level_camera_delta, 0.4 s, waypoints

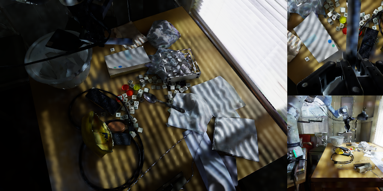R -144 486 452, 20 98 -3, -28 3 -96, 19. Camera 749, 0 89 45, 100 1 0

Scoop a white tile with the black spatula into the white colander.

R485496504499500497481
